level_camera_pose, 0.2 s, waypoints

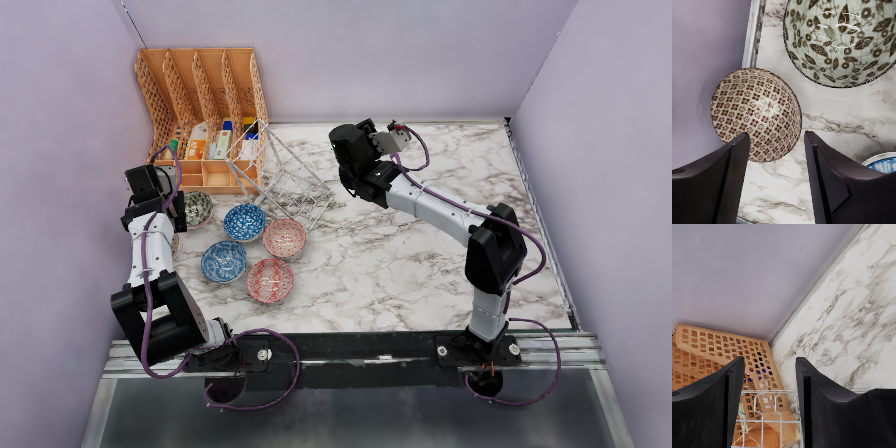R 41 678 636, 17 26 95, 55 77 -31, 43. L -427 810 459, -34 79 51, 94 26 24, 47. Camera 941, 0 87 50, 100 0 0
R510670409517526595555577469043 L393703365466579551594526524047

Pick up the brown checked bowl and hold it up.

R510669409517526595556577469042 L394712365466579551594525524046
